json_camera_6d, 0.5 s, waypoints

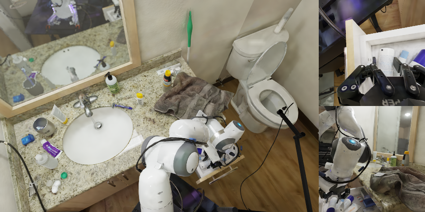R 282 343 1213, -32 72 61, -36 -69 62, 47. Camera 1151, 0 -45 -89
{"arm": {"position": [0.282, 0.343, 1.213], "rotation": [-0.875, 0.024, -0.484, -0.364, -0.693, 0.623], "gripper": 0.047}}

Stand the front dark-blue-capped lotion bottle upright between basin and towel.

{"arm": {"position": [0.284, 0.348, 1.229], "rotation": [-0.890, -0.021, -0.455, -0.307, -0.711, 0.632], "gripper": 0.047}}
